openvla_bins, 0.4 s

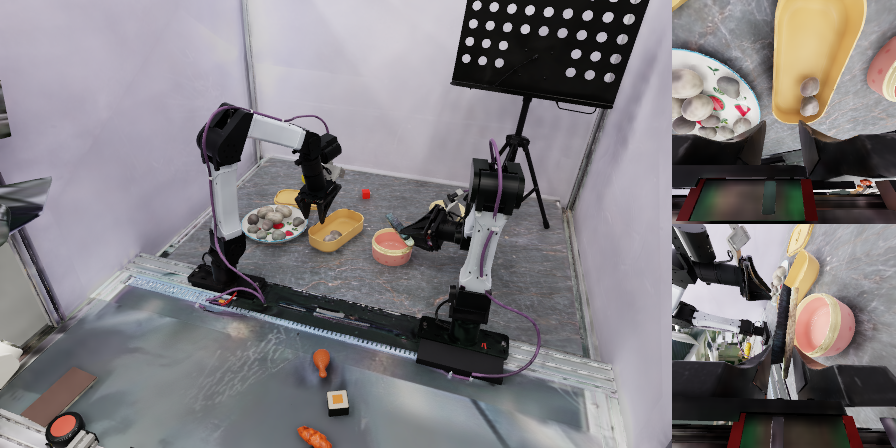R 192 25 1240, -79 -18 58, 36 62 69, 32. L -60 -21 1337, 15 72 68, 85 26 -46, 50. Camera 817, 0 -83 -56

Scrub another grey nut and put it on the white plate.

128 128 128 128 128 128 0 147 131 134 127 137 136 148
